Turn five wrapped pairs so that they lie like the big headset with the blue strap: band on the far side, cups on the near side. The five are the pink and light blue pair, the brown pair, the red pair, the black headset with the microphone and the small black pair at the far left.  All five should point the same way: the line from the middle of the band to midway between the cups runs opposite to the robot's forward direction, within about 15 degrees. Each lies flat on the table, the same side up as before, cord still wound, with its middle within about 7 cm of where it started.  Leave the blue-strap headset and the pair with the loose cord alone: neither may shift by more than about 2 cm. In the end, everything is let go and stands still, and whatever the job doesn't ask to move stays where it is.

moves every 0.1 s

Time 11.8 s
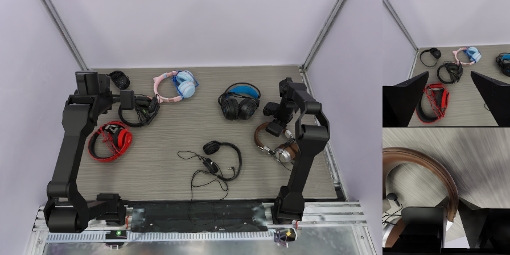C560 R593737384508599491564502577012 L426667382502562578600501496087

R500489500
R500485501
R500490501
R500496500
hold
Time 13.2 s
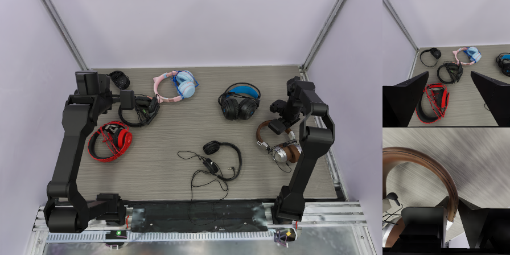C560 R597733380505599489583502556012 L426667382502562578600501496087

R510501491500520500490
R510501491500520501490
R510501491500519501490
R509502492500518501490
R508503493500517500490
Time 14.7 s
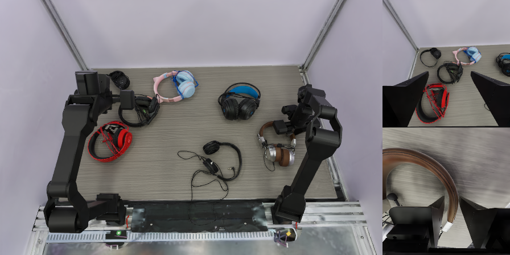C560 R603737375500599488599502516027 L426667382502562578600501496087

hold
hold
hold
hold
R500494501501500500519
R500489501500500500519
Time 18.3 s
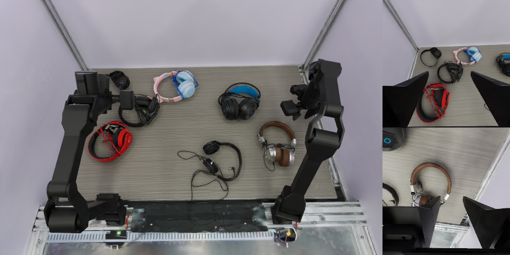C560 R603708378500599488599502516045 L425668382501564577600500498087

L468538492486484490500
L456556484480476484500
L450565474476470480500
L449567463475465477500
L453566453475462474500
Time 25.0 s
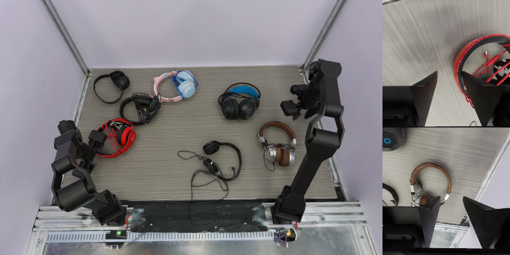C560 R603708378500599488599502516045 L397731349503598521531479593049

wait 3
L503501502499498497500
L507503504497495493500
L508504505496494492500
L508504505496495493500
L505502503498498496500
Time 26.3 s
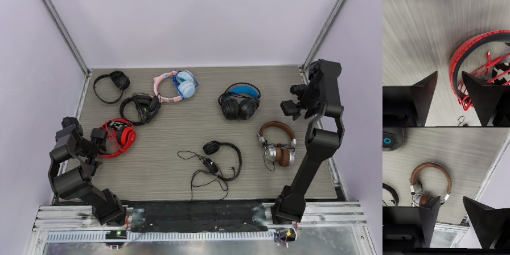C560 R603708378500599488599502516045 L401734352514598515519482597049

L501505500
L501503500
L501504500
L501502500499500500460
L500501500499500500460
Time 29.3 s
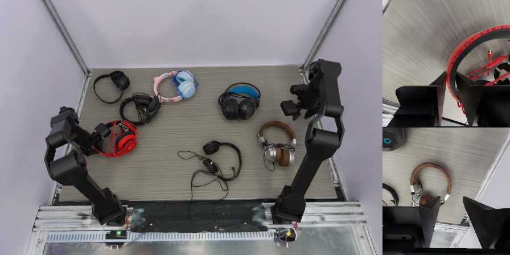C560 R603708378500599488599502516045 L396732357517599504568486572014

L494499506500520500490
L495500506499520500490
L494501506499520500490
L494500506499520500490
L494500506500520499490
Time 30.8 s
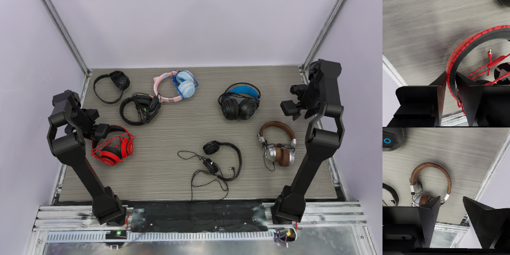C560 R603708378500599488599502516045 L390732370512599488596486477014

L498500511499520501490
L498500510499520501490
L498499511499520500490
L498500511499520500490
L499501510499520500490
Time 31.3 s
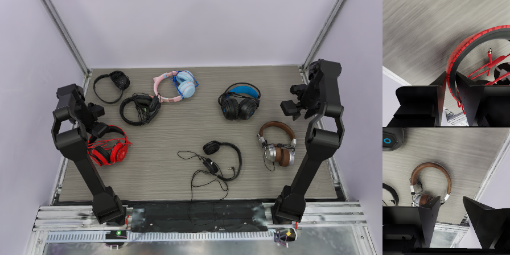C560 R603708378500599488599502516045 L389732375507598484582485445014

L499501510499519501490
L499501509498518500490
L498502509498517500490
L498505506498512500490
L499508504499508500490
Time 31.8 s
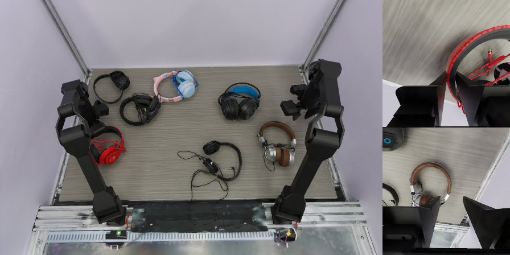C560 R603708378500599488599502516045 L388733379502598480565483426014

L500509501500503500490
L500508500
L500506500
L500503500
L501503499499500500516
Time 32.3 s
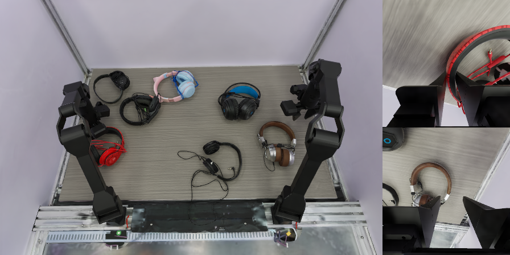C560 R603708378500599488599502516045 L388736379502598481563484424014

L500502498499500500516
L500502498499500499515
hold
hold
hold
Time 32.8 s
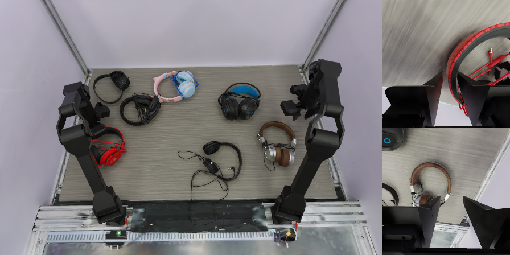C560 R603708378500599488599502516045 L388736379502598480564483425028

hold
L501494502500500500523
L500489502500500500523
L499486503500500500511
L499486502
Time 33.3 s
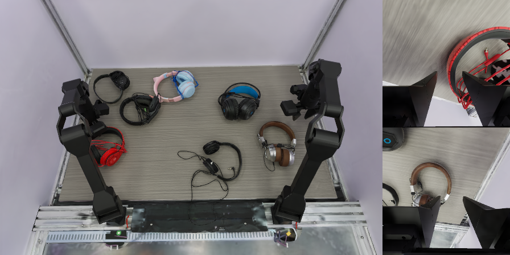C560 R603708378500599488599502516045 L388732380502598480563483424051

L499486503
L500486502
L500485503
L500486502
L499486502
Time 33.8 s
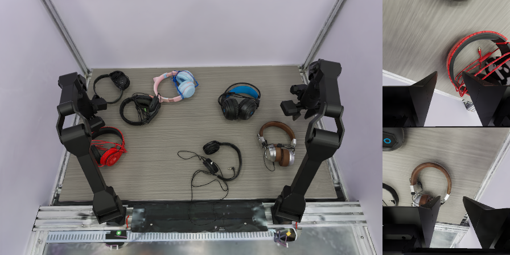C560 R603708378500599488599502516045 L387725381502598480563483424051

L499487502
L500486503
L500487502
L500491501
L499497500
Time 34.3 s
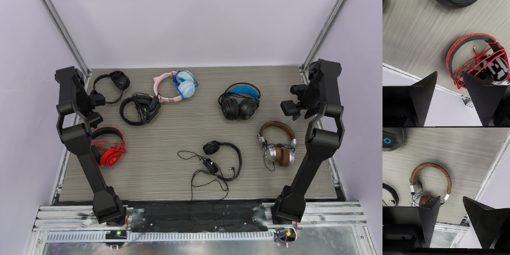C560 R603708378500599488599502516045 L387720382502598480563483425051

hold
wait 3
L501500502501499501500
L505500508502497504500
L509500517505494508500
L514500525508490510500
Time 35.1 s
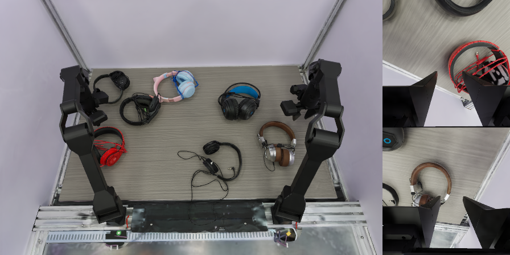C560 R603708378500599488599502516045 L390720387497599484568491428051

L520499530511488511500
L524498532513485511500
L528495535516484511500
L531494534517484509500
L532492532518484507500
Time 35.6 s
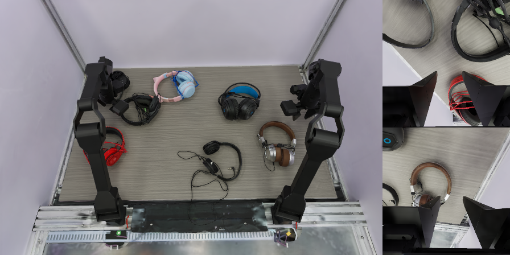C560 R603708378500599488599502516045 L404719403479598506583521449051

L532492528517485504500
L528492524516488503500
L523494517512491501500
L513495510508494500500
L505498504503497500500
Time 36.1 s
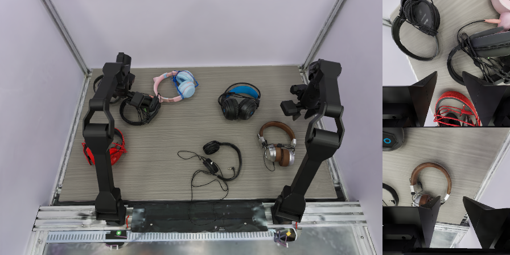C560 R603708378500599488599502516045 L415717413473594521589533469051

hold
hold
hold
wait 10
L499505501500501500500
L499509504500503500500
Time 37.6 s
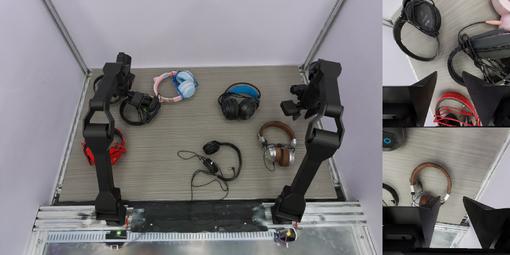C560 R603708378500599488599502516045 L415718413473594522589533468051

L499513505500503500500
L499512505500503500500
L498512505
L498512504500502500500
L498513504
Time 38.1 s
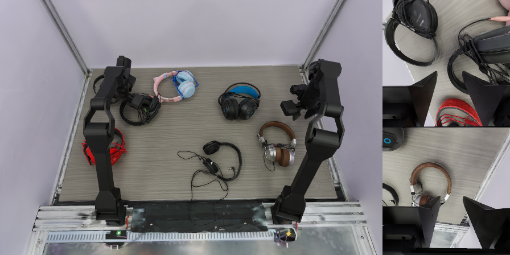C560 R603708378500599488599502516045 L414723415474594523588533465051

L498513503
L497512503
L497511503
L497508502
L498508501
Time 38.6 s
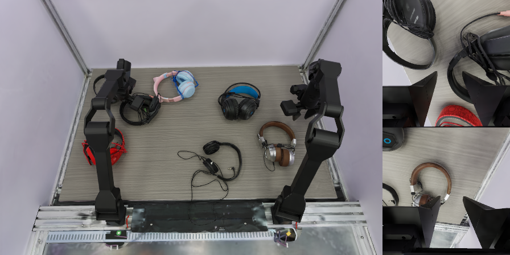C560 R603708378500599488599502516045 L413728417474594523587533464051

L498508501
L498508502
L499505501
L499505501
L499506501
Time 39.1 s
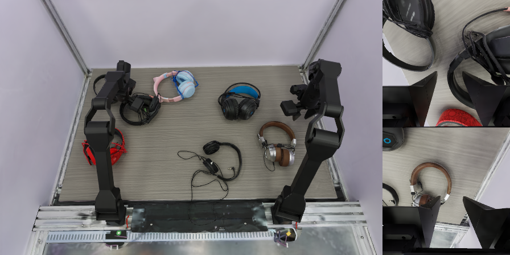C560 R603708378500599488599502516045 L412731417474594523587533464051

L498505501
L498505500
L499503501
L500502501500500500460
L500502500500500500460
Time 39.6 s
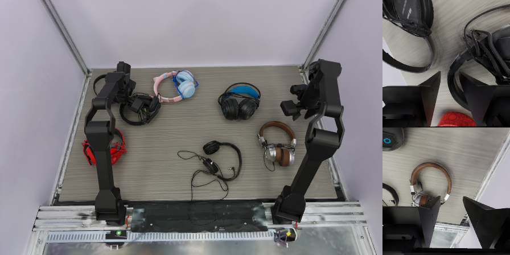C560 R603708378500599488599502516045 L411733418474594523587533464026

L500500500500500500464
L500500500500500500485
L500501499500500500487
L500500500500500500487
L500502499499500500487
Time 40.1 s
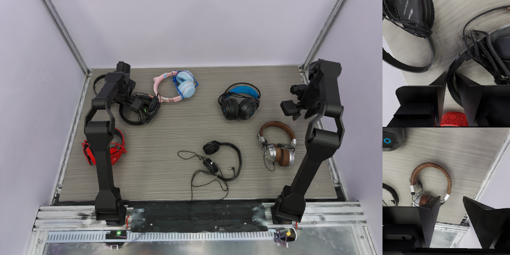C560 R603708378500599488599502516045 L411733418474594524587533465014

L500497500
L500493500
L501489500
L500487500
L500490500
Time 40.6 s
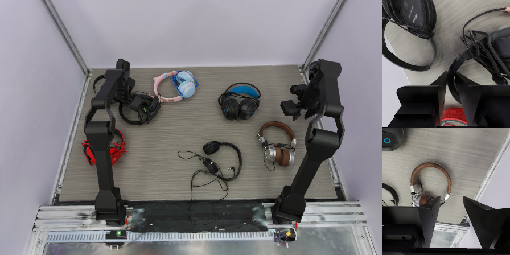C560 R603708378500599488599502516045 L412729418474594523587533464012

L499495500
hold
hold
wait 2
L505499500499509500490
L510500500498517499490
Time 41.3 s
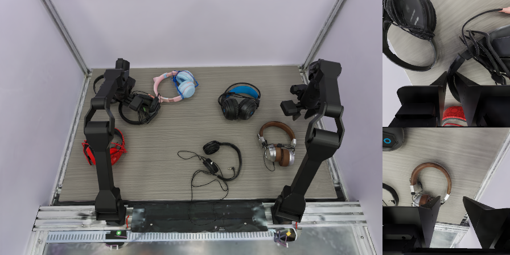C560 R603708378500599488599502516045 L412728418476594524585533458012

L513500501498521499490
L513500501498521500490
L513500500499520500490
L513501500499521500490
L513501500499521500490
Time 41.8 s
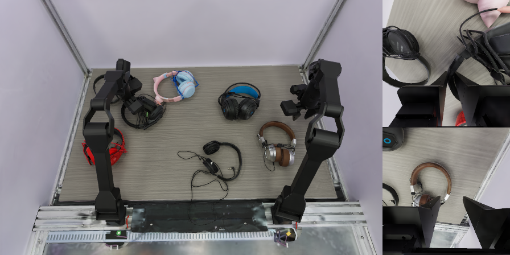C560 R603708378500599488599502516045 L419728418488595529565530430011

L513501500499521500490
L513500500500520501490
L514502499501521501490
L513501500502521501490
L514501500501521501490
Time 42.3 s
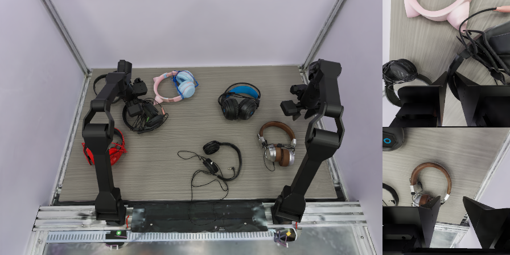C560 R603708378500599488599502516045 L425728418499595532536531412011

L513501500500520501490
L512501500501520501490
L512501500501521502490
L513502499499521502490
L513501500499521502490
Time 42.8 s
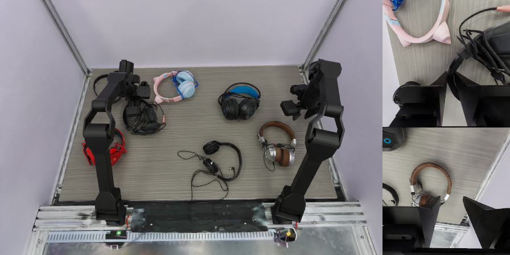C560 R603708378500599488599502516045 L432728418509594532503532405011

L512501500499520502490
L513502499498520501490
L513502499498521501490
L513502499499521501490
L513501500499521501490
